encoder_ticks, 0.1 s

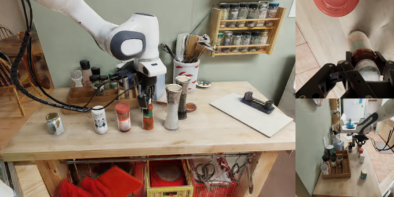R joints -7 12 -2 -122 2 135 48, 561 -92 103, 0 0 -100, 87 50 0, 42. Camera 165 -562 510, 56 66 -51, 75 -66 -3
1969,2182,2020,658,2073,3589,2596,42

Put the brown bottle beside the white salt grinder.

1969,2182,2020,658,2073,3589,2596,9
